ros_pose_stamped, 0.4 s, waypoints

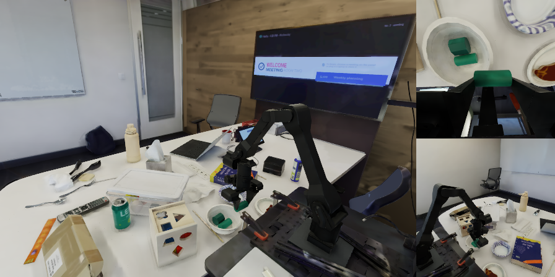R 312 -33 105, -7 4 -100, -16 -99 -3, 57. Camera -87 566 659, 67 -65 -35, -68 -73 4
pose: {position: {x: 0.3116, y: -0.0334, z: 0.1053}, orientation: {x: -0.996, y: 0.081, z: 0.038, w: 0.016}}
gripper: {position: 0.0575}

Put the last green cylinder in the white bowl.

pose: {position: {x: 0.3142, y: 0.0319, z: 0.1020}, orientation: {x: -1.000, y: -0.008, z: 0.020, w: 0.003}}
gripper: {position: 0.0518}
